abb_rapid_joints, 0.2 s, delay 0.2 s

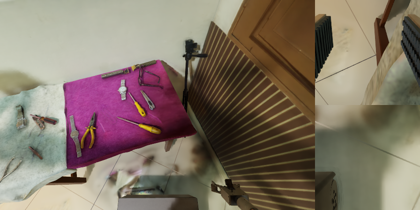R joints 106 -95 57 77 -32 -51 -134, 335 -337 -271, 34 -2 -94, -1 -100 2, 76. L joints -82 7 55 -78 -97 84 -31, 477 790 87, 0 0 -100, 63 -78 0, 41. Base. Head 0 61. Camera 342 0 578, 49 0 -87, -1 -100 0
T_ROB_R: MoveAbsJ [106.0,-95.2,56.9,77.3,-32.4,-51.2,-133.5], vmax, fine, tool0;
T_ROB_R: g_MoveTo 75.6;
T_ROB_L: MoveAbsJ [-82.0,7.2,54.8,-77.8,-96.7,84.0,-30.6], vmax, fine, tool0;
T_ROB_L: g_MoveTo 41.1;
Set_base [0.0,0.0,0.0];
Set_head [0.0,60.7];

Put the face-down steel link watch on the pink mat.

T_ROB_L: g_MoveTo 40.2;
Set_base [3.2,-8.4,-2.4];
